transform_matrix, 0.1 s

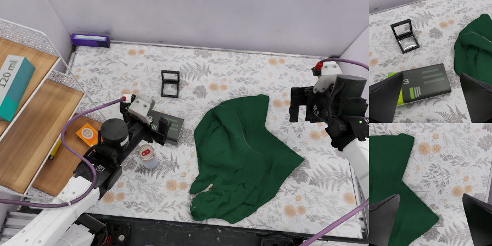R 413 -306 202, 72 0 -70, 14 -98 15, 92. L 343 147 204, 86 -43 -27, -43 -90 6, 87. Camera 54 50 854, 39 2 -92, 8 -100 2
right matrix: 0.684 0.137 0.717 0.413 0.201 -0.980 -0.004 -0.306 0.702 0.147 -0.697 0.202; gripper: 0.092
left matrix: 0.273 -0.427 0.862 0.343 -0.067 -0.902 -0.426 0.147 0.960 0.058 -0.275 0.204; gripper: 0.087

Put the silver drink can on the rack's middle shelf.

left matrix: 0.255 -0.302 0.919 0.301 -0.032 -0.952 -0.304 0.157 0.967 0.048 -0.252 0.203; gripper: 0.086
